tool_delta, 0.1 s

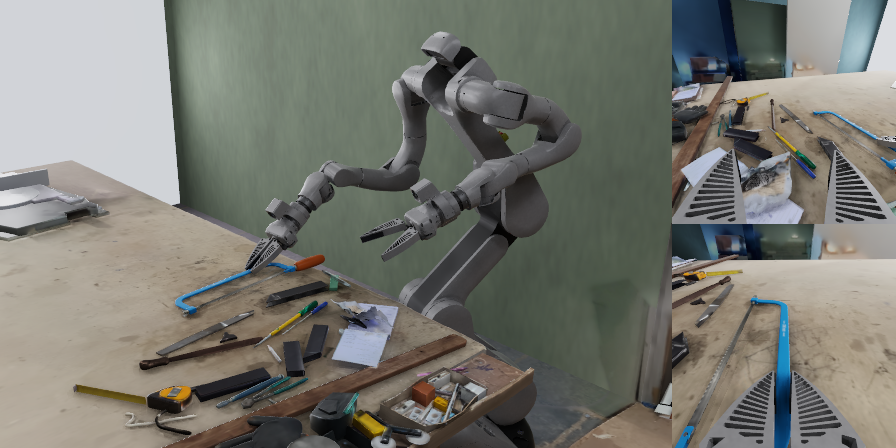R -246 815 1856, -58 56 -59, -71 1 71, 19. L 98 652 1613, -86 39 -33, -36 0 93, 119. Camera 835, 0 34 94, 100 0 0

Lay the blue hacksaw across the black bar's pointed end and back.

R529487484500501502481 L500500500500500500499
